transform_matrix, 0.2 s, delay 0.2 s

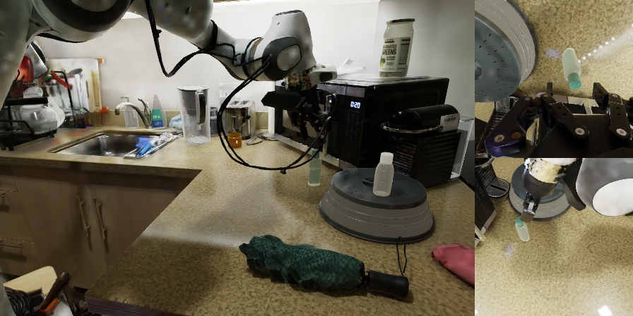R 787 -61 157, 33 -4 -94, 12 99 1, 60. Camera 92 -514 392, 62 71 -33, 74 -67 -3
matrix: -0.934 0.125 0.335 0.787 0.119 0.992 -0.037 -0.061 -0.336 0.006 -0.942 0.157; gripper: 0.060

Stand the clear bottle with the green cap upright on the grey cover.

matrix: -0.933 0.134 0.335 0.798 0.128 0.991 -0.041 -0.048 -0.337 0.005 -0.941 0.156
